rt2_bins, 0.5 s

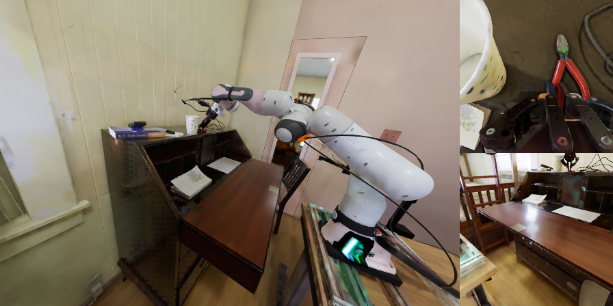R 870 -177 269, 47 16 -87, 33 -95 0, 10. Camera 348 584 438, 32 -89 -32, -91 -39 16

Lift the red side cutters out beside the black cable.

0 129 128 128 128 128 128 248
